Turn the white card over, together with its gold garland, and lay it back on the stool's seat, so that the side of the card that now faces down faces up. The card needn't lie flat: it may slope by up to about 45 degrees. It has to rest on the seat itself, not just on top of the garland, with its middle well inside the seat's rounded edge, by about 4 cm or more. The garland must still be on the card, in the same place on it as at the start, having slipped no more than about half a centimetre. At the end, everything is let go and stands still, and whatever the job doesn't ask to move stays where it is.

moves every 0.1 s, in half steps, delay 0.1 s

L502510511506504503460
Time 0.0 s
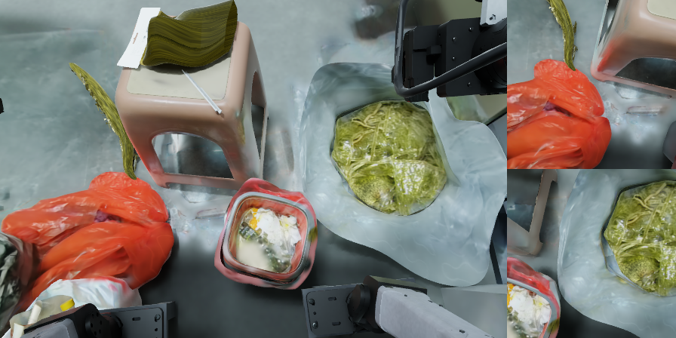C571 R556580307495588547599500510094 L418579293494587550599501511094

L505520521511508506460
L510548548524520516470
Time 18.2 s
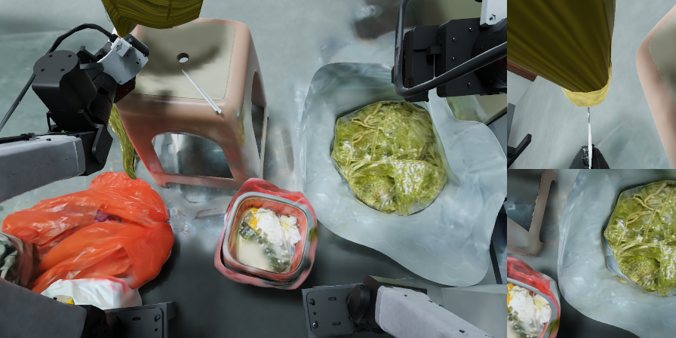C571 R556580307495588547599500510094 L433620351493527596565574484002

L611498453481512390499
L622508449478512385499
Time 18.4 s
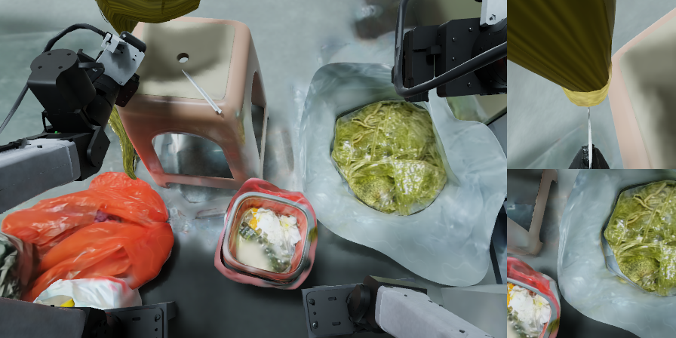C571 R556580307495588547599500510094 L441619348503531595581555480002

L622518445474512382499
L621532443470512382499
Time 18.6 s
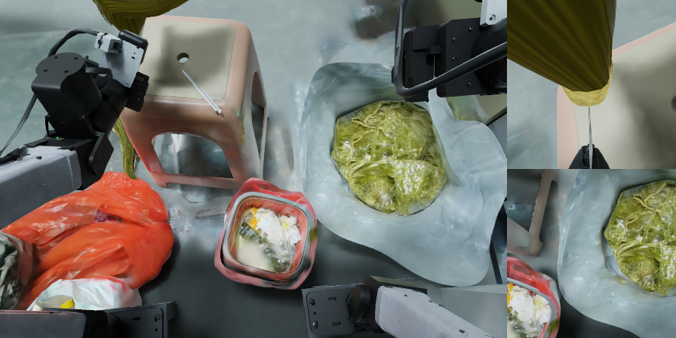C571 R556580307495588547599500510094 L449619344514532594593528476002

L621540441469512381499
L614546444469512381499
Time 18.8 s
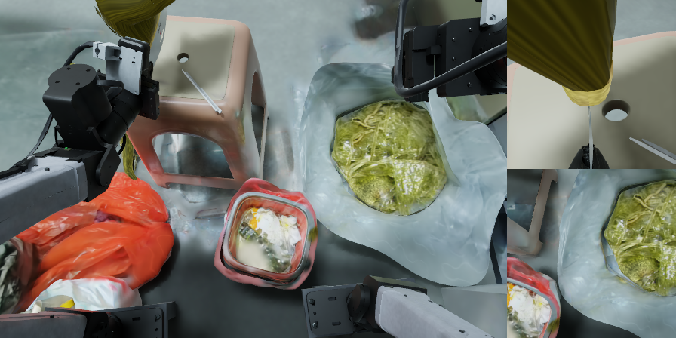C571 R556580307495588547599500510094 L458621339526531591596499473002

L610554447464514383499
L593574452459516390499
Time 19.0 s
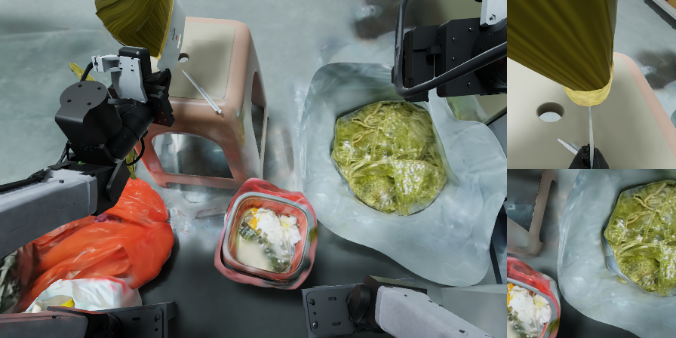C571 R556580307495588547599500510094 L466620336538520590590470469002

L582588455454518397499
L563582464456516412499
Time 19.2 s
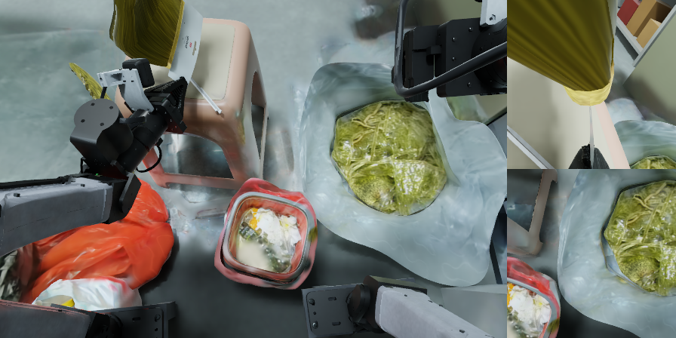C571 R556580307495588547599500510094 L472624333547513587577445467002

L551574470460514425499
L534562479466512446499
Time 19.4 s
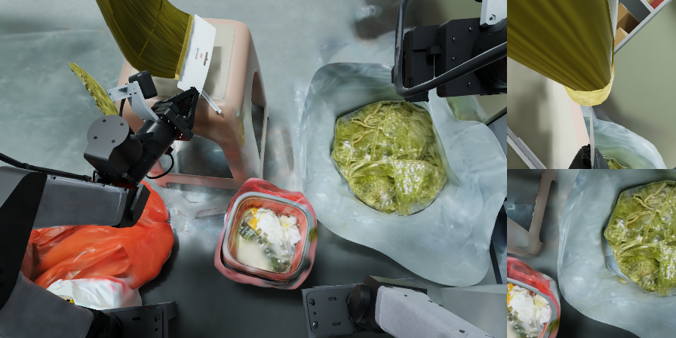C571 R556580307495588547599500510094 L476628330553507585559425470002

L525556486470510461499
L511544492478508476499
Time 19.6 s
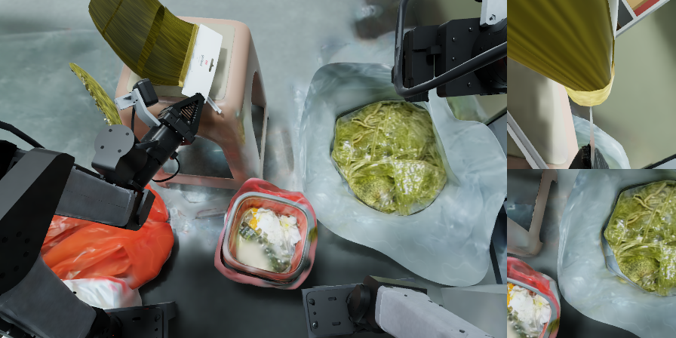C571 R556580307495588547599500510094 L477630330555506583551419472002

L503538494484504487499
L490536496487504494499
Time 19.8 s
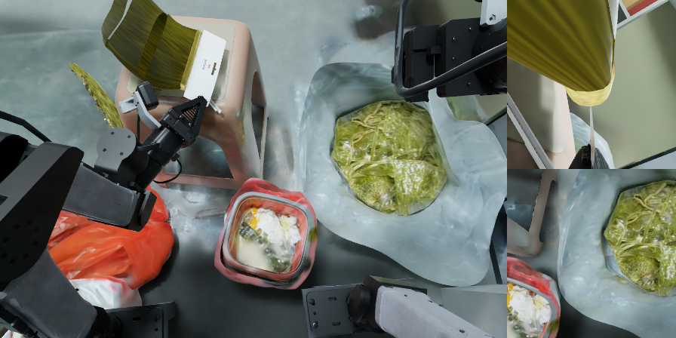C571 R556580307495588547599500510094 L478631329557505582545415474002

L480536499488502498499
L471538501490502500499
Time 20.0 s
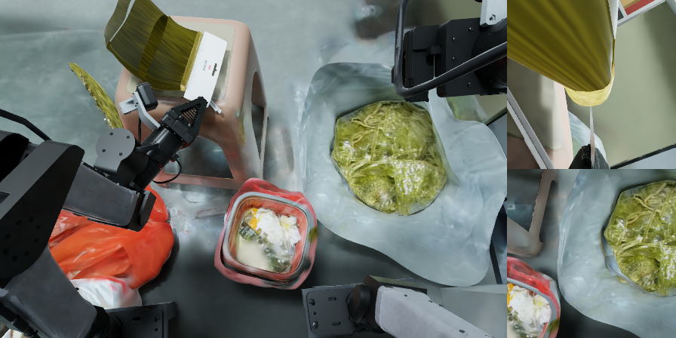C571 R556580307495588547599500510094 L476631329557506582544414475002

L474538500491502503499
L478540498493502503499
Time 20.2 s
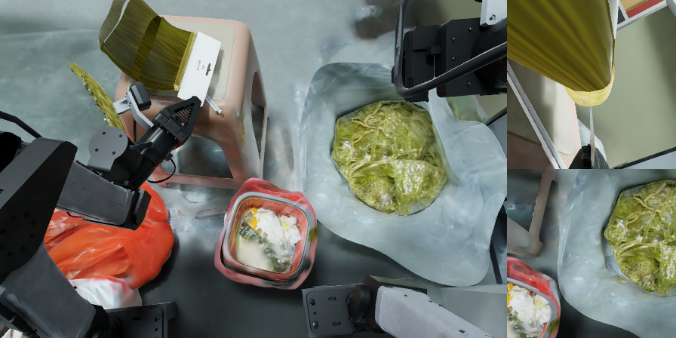C571 R556580307495588547599500510094 L473631330556506582544413476002

L480538497493504503499
L486538498495504505499
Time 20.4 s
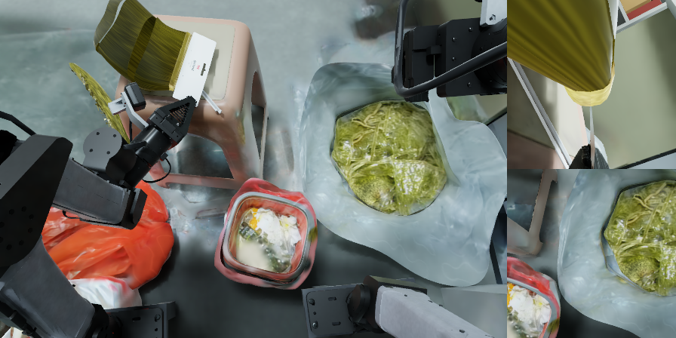C571 R556580307495588547599500510094 L471632330556505582544413476002

L490534496496504510499
L499532496496504510499
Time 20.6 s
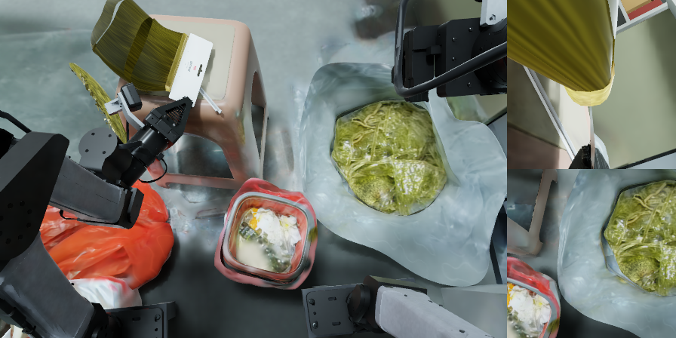C571 R556580307495588547599500510094 L470632330557505582543413476002

L501530496496502510499
L500530498497502508499
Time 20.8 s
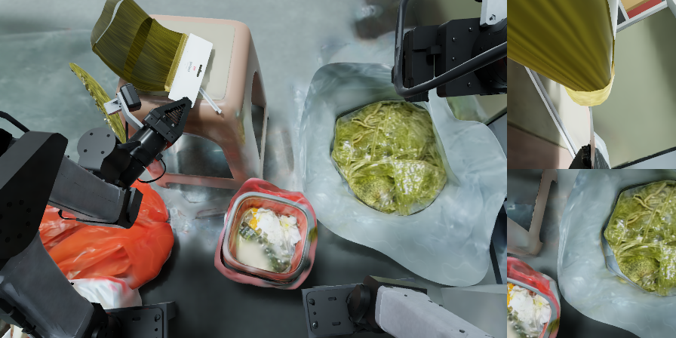C571 R556580307495588547599500510094 L470632330557506582544414475002

L500530498497500508499
L500530498497500508499
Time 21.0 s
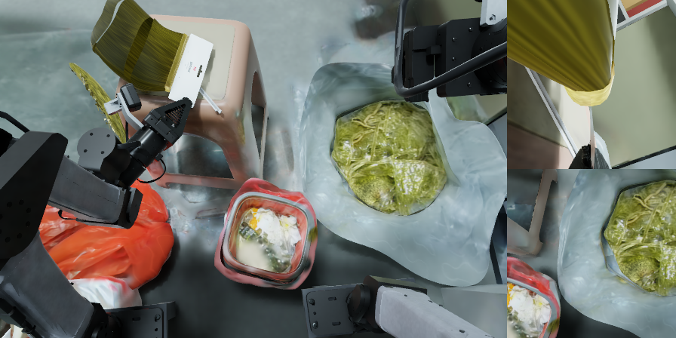C571 R556580307495588547599500510094 L470632330557506582544414475002

L500530498497500508499
L500524498497500506499
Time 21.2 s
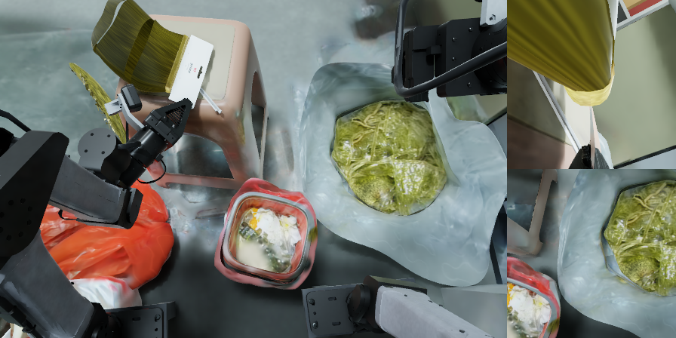C571 R556580307495588547599500510094 L470634330557507582545414475002

L500518500
L500512500
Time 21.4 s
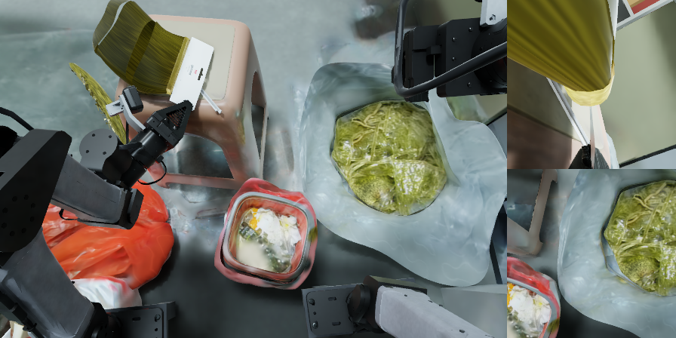C571 R556580307495588547599500510094 L470635329557507582547415475002

L500510500
L500508500
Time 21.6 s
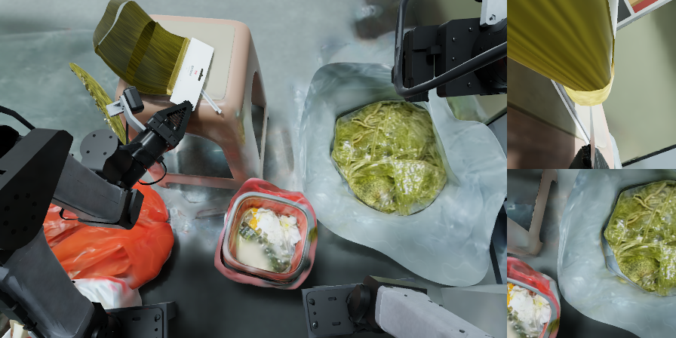C571 R556580307495588547599500510094 L470635329557507582547415475002

L500508500
L500506500
L500506500
L500506500
L500504500
L500504500
L500504500
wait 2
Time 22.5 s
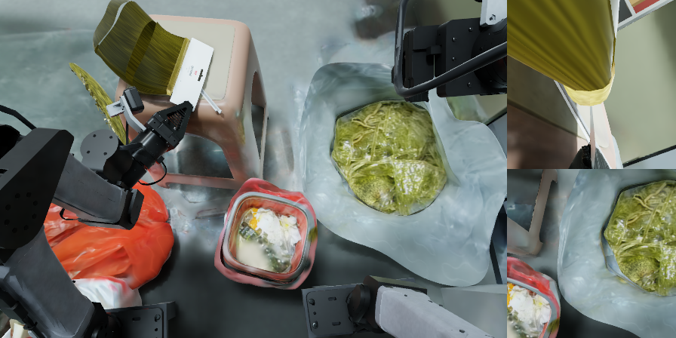C571 R556580307495588547599500510094 L470635330557508582547415475002

hold
hold
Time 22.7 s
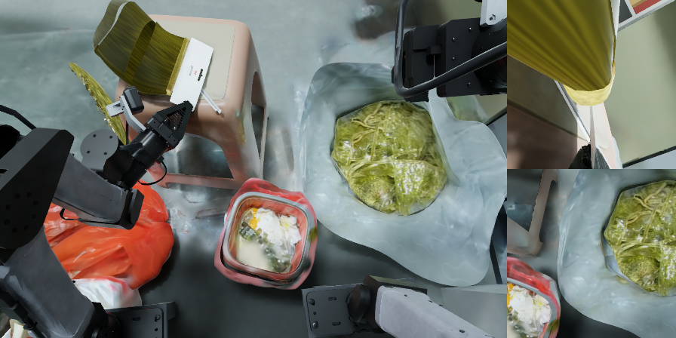C571 R556580307495588547599500510094 L470635330557508582547415475002

L502504498
hold
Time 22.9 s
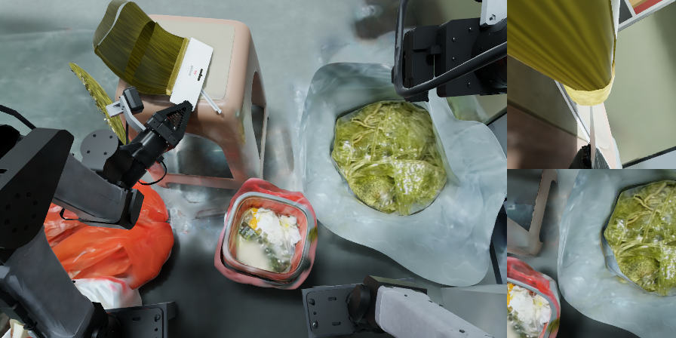C571 R556580307495588547599500510094 L469635330556508582547415476002

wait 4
L500500500496502497499
L498500500495500495499
L496496499495500493499
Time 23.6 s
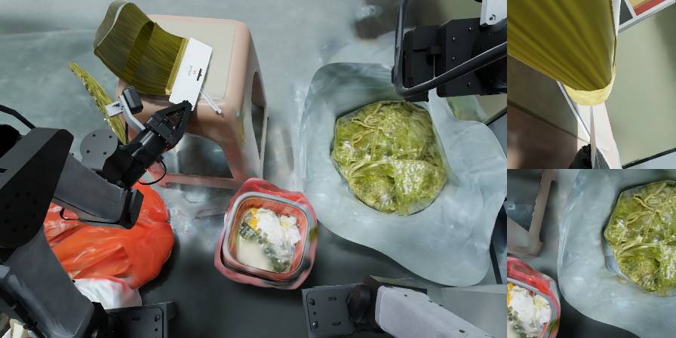C571 R556580307495588547599500510094 L469636330556508582546414477002

L494494497495502493499
L492494497495502493499
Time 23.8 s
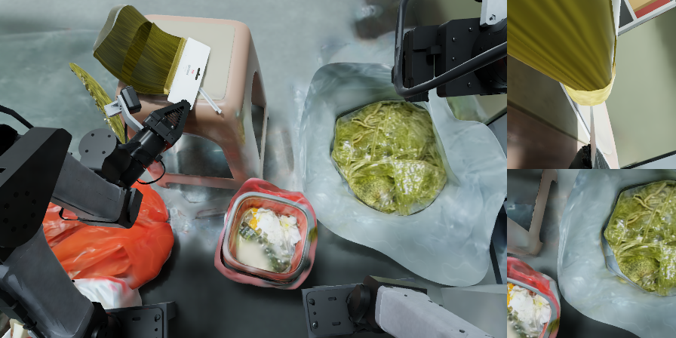C571 R556580307495588547599500510094 L468636331555508583545413479002

L495492495497504493499
L495494495
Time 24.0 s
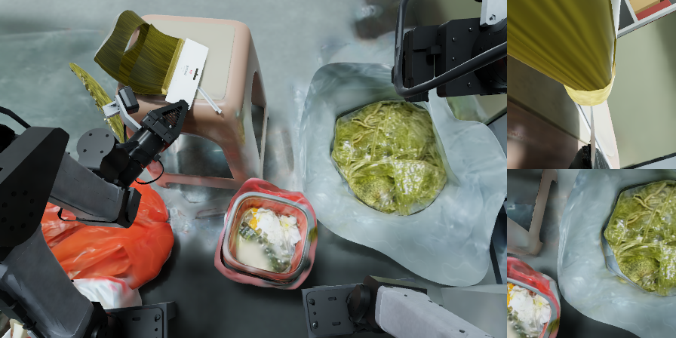C571 R556580307495588547599500510094 L467636331556508583543412479002

L493496495
L493496495502504502499
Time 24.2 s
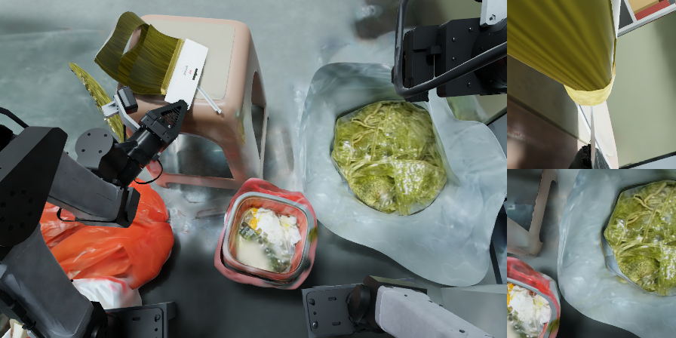C571 R556580307495588547599500510094 L467636330557508582542412479002

L490498496505504505499
L490498498507502509499
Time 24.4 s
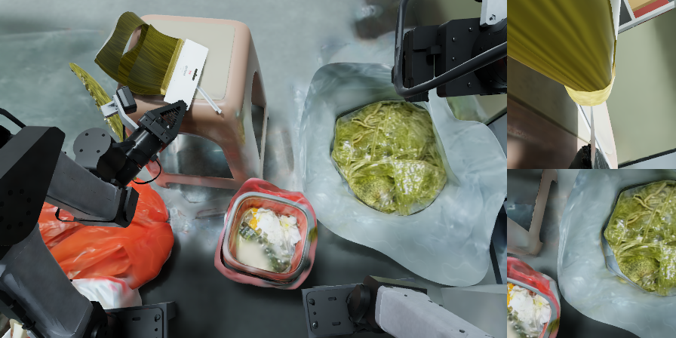C571 R556580307495588547599500510094 L467636330557508582542412479002

L490500498508502511499
L492500501509500509499
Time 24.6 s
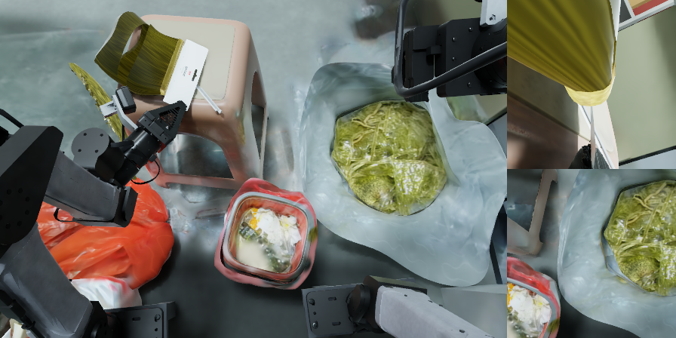C571 R556580307495588547599500510094 L466636330558508581543412478002

L494498501509500509499
L494500501505498509499
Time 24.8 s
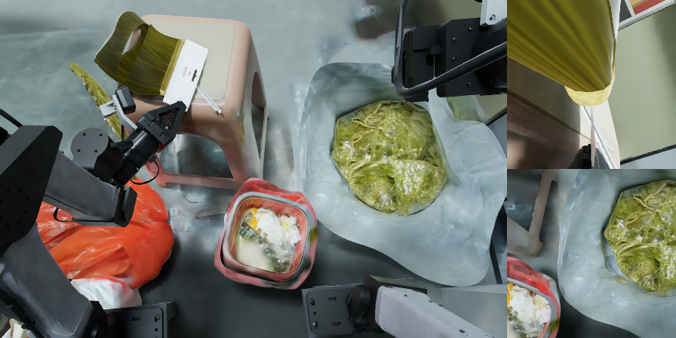C571 R556580307495588547599500510094 L466636330558508581543413478002

L494500501505498507499
L494496501507498507499
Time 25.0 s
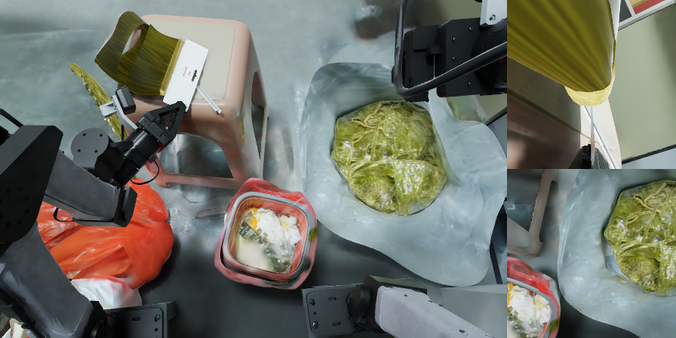C571 R556580307495588547599500510094 L466636330558508581544413477002

L494498501505498507499
L494498501503498505499
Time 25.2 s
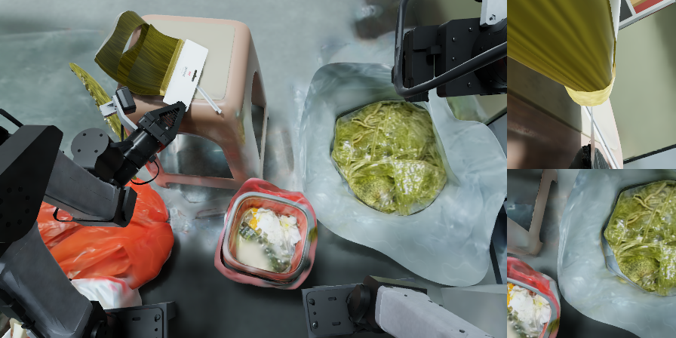C571 R556580307495588547599500510094 L466636330558508581545414477002

L496498501
L496498501
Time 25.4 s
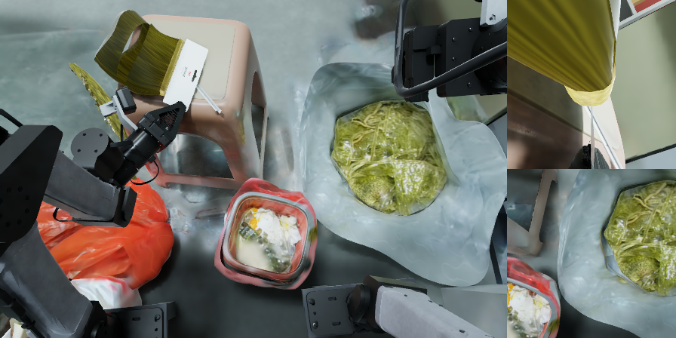C571 R556580307495588547599500510094 L466636330558509581546414476002

L496496501
L496496501
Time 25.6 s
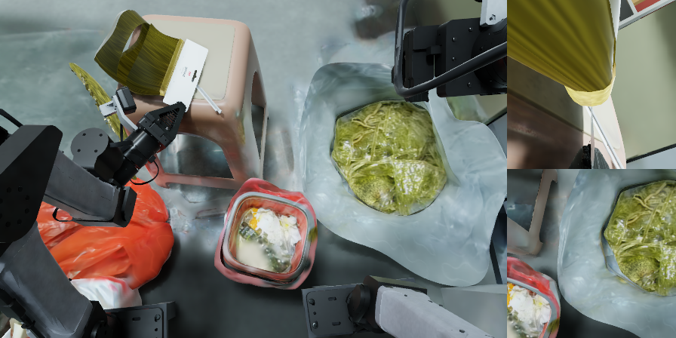C571 R556580307495588547599500510094 L466637330558509581546414476002

L496496499
L498496500
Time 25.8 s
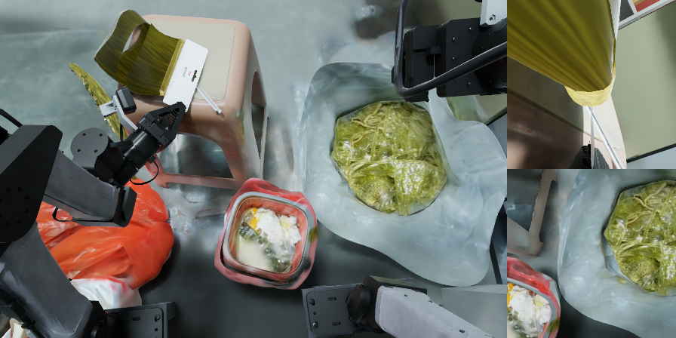C571 R556580307495588547599500510094 L466637330558509581546414476002

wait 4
L502494498500500500527
L504492499500500500527
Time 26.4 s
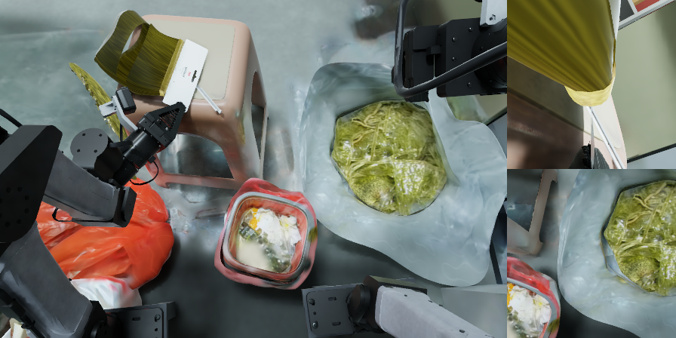C571 R556580307495588547599500510094 L466638329558511581546414478010

L504480499504502499517
L496488499
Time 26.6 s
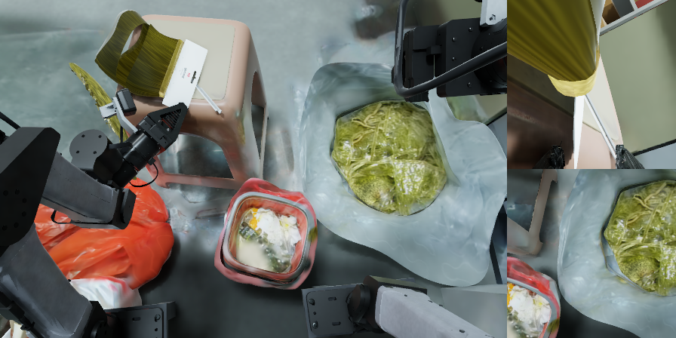C571 R556580307495588547599500510094 L466637328559510580546414477026

L484490487502498500500
L475490478504498503500
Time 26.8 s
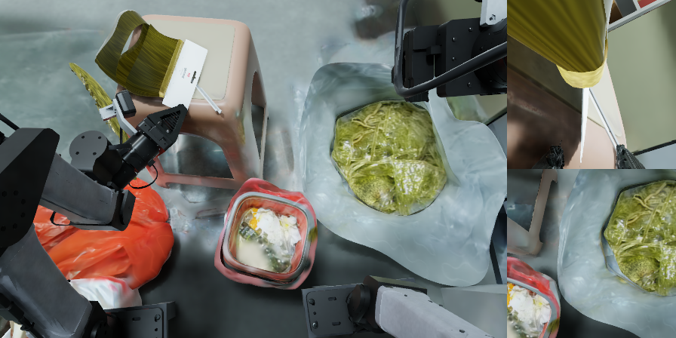C571 R556580307495588547599500510094 L465639327558512581546413480027

L465474464509502508500
L465456456516506515500
